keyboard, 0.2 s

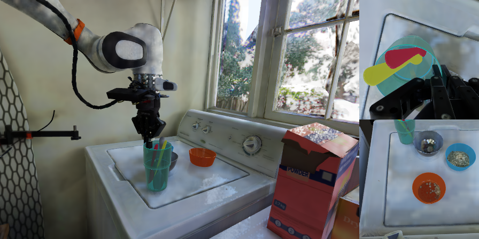R -89 183 560, 4 100 2, -80 2 60, 4. Camera 326, 1 17 99, 100 -6 0

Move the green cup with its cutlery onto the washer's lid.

> r35 x4
